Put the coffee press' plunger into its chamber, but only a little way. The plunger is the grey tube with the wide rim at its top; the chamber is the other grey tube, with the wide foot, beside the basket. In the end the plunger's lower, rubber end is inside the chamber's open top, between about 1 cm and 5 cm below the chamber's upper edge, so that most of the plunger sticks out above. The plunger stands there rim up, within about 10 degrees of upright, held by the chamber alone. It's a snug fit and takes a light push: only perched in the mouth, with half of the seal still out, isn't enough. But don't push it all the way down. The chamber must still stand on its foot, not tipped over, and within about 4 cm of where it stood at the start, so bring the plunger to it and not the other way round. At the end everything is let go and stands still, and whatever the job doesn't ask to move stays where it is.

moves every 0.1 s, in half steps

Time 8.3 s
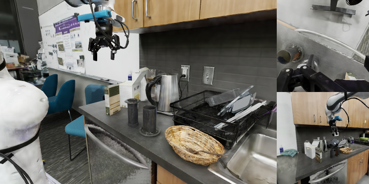C515 R460514430497597474408507538089e412446340

R522512504502500499495
R543526510506500500495
R568540515511500499487
R584550518511498499492
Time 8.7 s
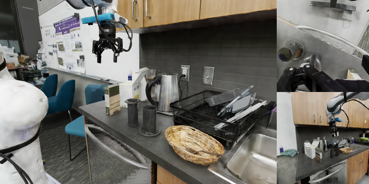C515 R465517431497597478408506540079e413446341

R591556517511496499493
R569542513507496498500
R565544514507496498491
R566546517509496496492
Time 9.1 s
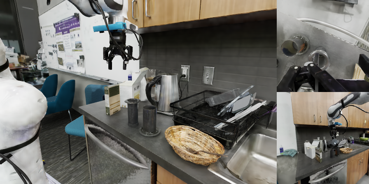C515 R476524434496598482409504540070e416446344

R576552517512494495494
R563542512509496496500
R562548509509496496491
R563554512509496496491
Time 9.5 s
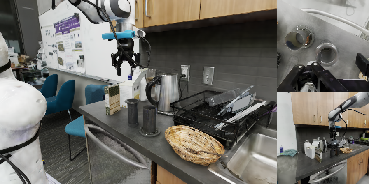C515 R485531436498599488409503541061e419446346

R568564515511494497493
R553550511507494498500
R547558511509496498492
R540558511509496498492
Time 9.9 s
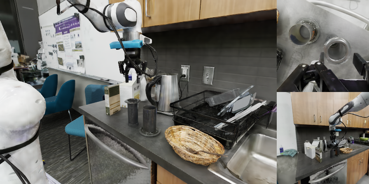C515 R492540437499600492408502540053e422447349

R538560511511496499494
R533556509511496499500
R526544510508496500500
R516536509508498502495
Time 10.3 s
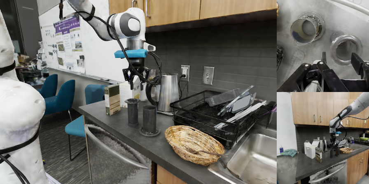C515 R497548438501600494408503539049e424447352

R510530509508498502495
R506526508508498502495
R505524505508498502500
R505522505508498502500
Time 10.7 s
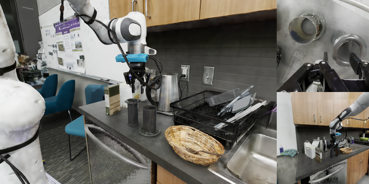C515 R498552438501600496408502540044e425447353

R505520505508496502500
R507520506508496502500
R507518506506498502500
R505512505506498502500
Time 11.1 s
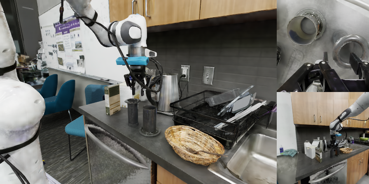C515 R498554438501600497408502539044e425447353

R502508507
R502504507
R503502505
R503502505
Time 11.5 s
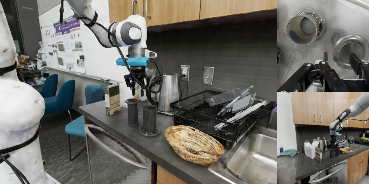C515 R498555438501600498408501539044e425447353

R503502505
R503502505
hold
hold
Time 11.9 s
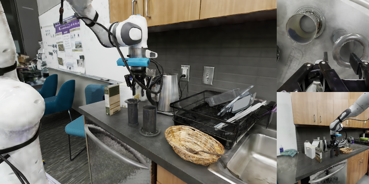C515 R499555439500600500408500539044e425447353

hold
hold
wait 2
R499520502
R499536504
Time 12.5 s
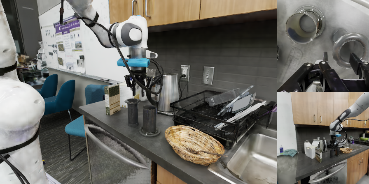C515 R499556439500600500408500538044e426447354

R499546504
R499540504
R499534504
R499526504
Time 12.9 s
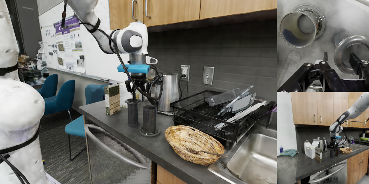C515 R499562440500600500408500539044e428448356

R498522501
R498520501
R498518501
R498518501
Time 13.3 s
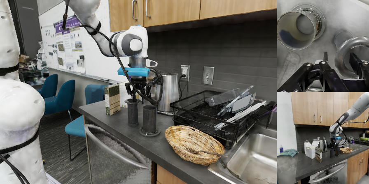C515 R499565440500600500408500539044e429448357

R498518501
R498514501
R498510501
R498504501500500500460
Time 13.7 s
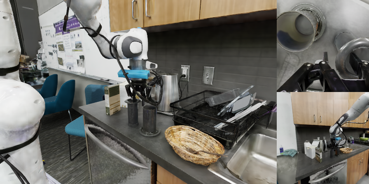C515 R499567440500600500408500539043e429448358

R498502499500500500460
R498500499500500500460
R498500499500500500469
R498500499500500500478
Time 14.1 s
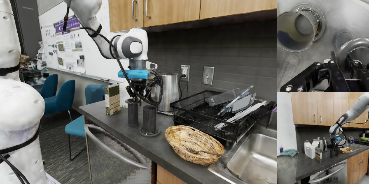C515 R499568440500600500408500539020e429448358

R498500499500500500480
R498500499500500500480
R498500499500500500480
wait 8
R496476499501500498490
R495452496503500497490
R491408495506500493490
R488372490507500491490
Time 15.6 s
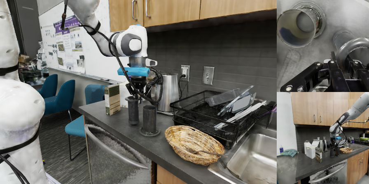C515 R499564440501600502408500539020e428448357

R483346485505500489490
R481336480505500489490
R494338471503500488490
R508346465501502488490
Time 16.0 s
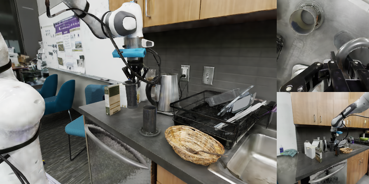C515 R497541439506599509407502537020e419446344

R533386449501504488490
R557422437499504489490
R570454428498504491490
R575478428496502493490
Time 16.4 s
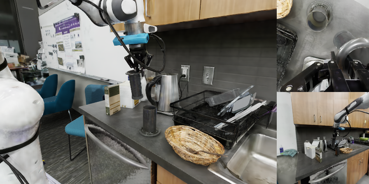C515 R503529432511599512408505539020e414447337

R569492432496500493490
R560498442498500493490
R551498452498498493490
R542498462498498493490
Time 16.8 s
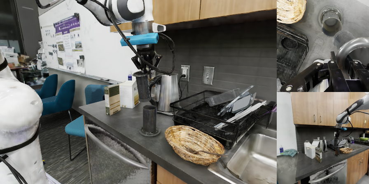C515 R511530425512598513408506539020e415447336

R536498469498500493490
R533498472498500491490
R530498475498500493490
R528496475498500493490
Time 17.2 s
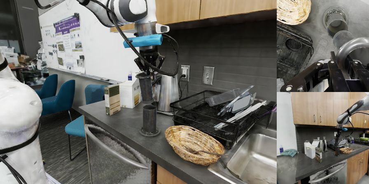C515 R514531422513598513408507540020e415447336

R527496477498500493490
R527496477498498493490
R527496477498498493490
R522494479498500493490
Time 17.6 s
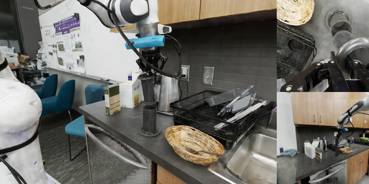C515 R516532420514598514408507539020e415447336

R519492483497500495490
R515492485495500495490
R514490487495500495490
R514490487495500495490
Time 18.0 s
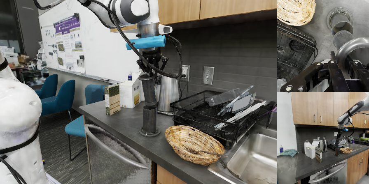C515 R516532420514598514408508539020e415447336

R512490489497500495490
R511490491
R508492494
R505494497
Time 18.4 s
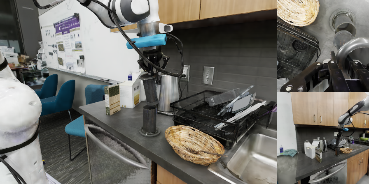C515 R518531418516598513408510539020e415447335

R502498499
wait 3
R496504499
R493510496
R488514492
R484520489
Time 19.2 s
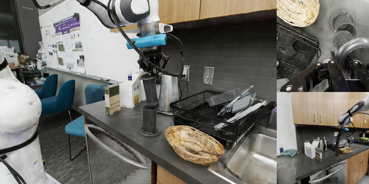C515 R517532418516598513408510539020e414447335

R480522488
R481522486
R479520486
R479520486
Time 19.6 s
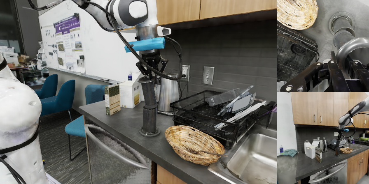C515 R516534416516598513408510539020e414447334

R481520486
R482520489
R486520490
R488520492
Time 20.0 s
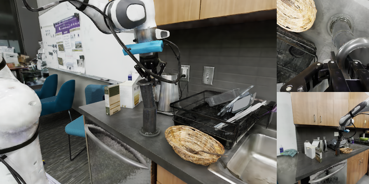C515 R514537415516598513408510538020e413447333

R495518496496502505490
R501516502491502510490
R509514507487502515490
R515514513481502522490
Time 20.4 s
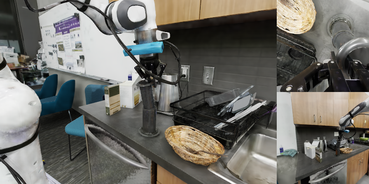C515 R514538415514598511408509538020e414447334

R518516518481502524490
R517520521483502524490
R512522522486502521490
R507528519488500520490
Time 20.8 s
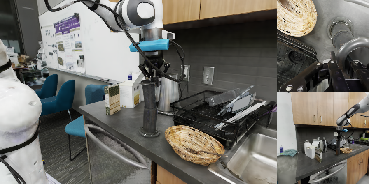C515 R517537417508600504408506539020e420446341

R504534516490500520490
R501538511491500516490
R496544507494500515490
R492544506494500513490
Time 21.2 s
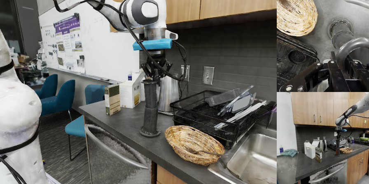C515 R519537418506600501408505539020e422446344

R491544504496498513490
R489544503496498513490
R489544503496498513490
R489544503496498513490
R488544505496498513490
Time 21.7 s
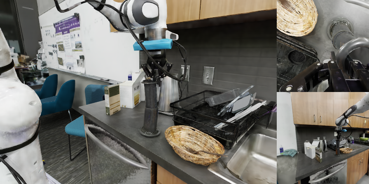C515 R519538418505600501408504539020e423447345

R488542505497498512490
R488532507497498510490
R488516507500498508490
R490506506
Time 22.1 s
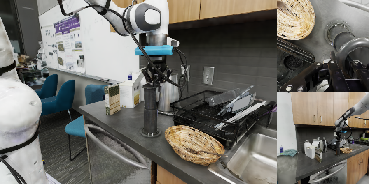C515 R519543418501600499408501538020e425447347

R491498504
R493496502
R493494502
R496494501
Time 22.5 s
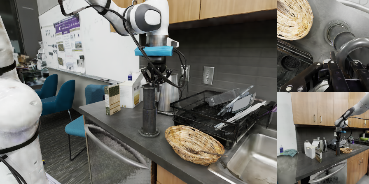C515 R518544418500600500408500538020e426447347

R498494499
R500494500
R500494500
R502494501
R502494501
R502494501
R502494501
R502494501
R502494501
R502494501
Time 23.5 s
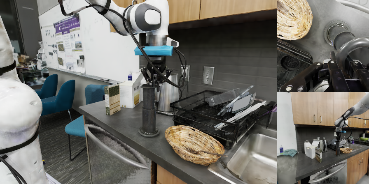C515 R518543419500600500408500538020e426447347

R501496498
hold
hold
hold
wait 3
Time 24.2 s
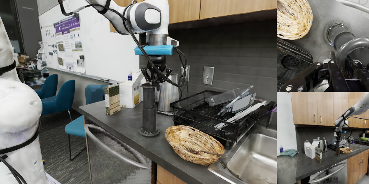C515 R518543419500600500408500538020e425447347

R501502498500500500525
R501502498500500500525
R501502498500500500525
R501502498500500500516
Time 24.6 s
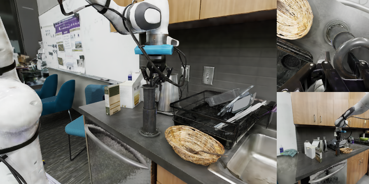C515 R518542419500600500408500538041e425447347

R499504498500500500507
R498504499
R498504499
R498504499
R498504499
R498504499
hold
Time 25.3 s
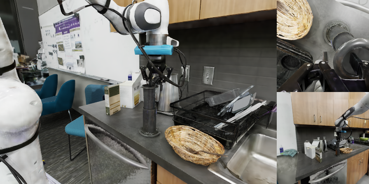C515 R518543418500600500408500538045e425447347

hold
R502486501
R502470501
R502440501
R502414501
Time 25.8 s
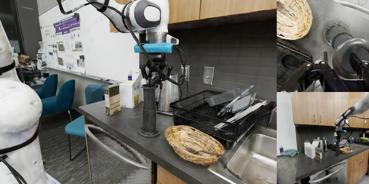C515 R517539418500600500408499538045e424447346

R503402503
R505400505
R505430505
R505460505
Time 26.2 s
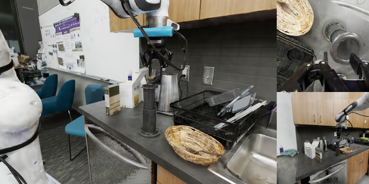C515 R517527418500600501408499538045e422446344

R505484505
R505494505
R504496507
R504496507
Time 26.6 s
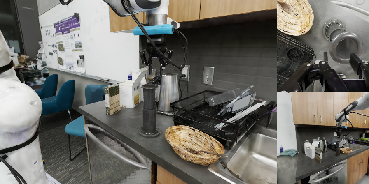C515 R517526418500600501407499538045e422446344

R507496506
R507498504
R508500502
R506500502
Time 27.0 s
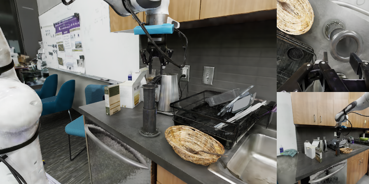C515 R517525418500600500407499538045e423447345

hold
hold
hold
hold
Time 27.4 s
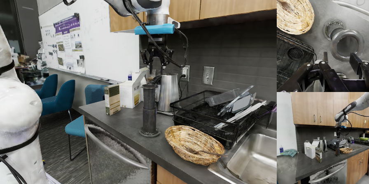C515 R518525419499600500407499538045e424447345

hold
hold
hold
hold
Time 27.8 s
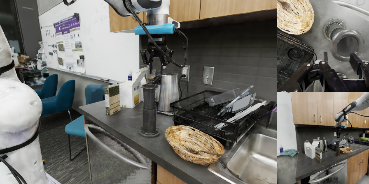C515 R518525419500600500407500538045e424447345

hold
hold
hold
hold
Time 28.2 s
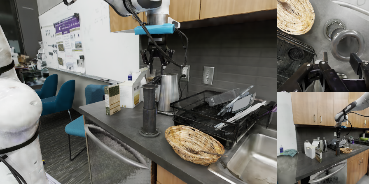C515 R518525419500600500408500538045e424447345

hold
hold
hold
hold
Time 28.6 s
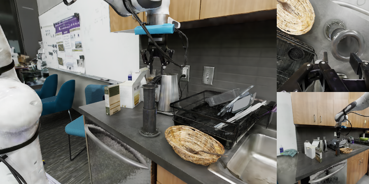C515 R518525419500600500408500538045e424447345

done
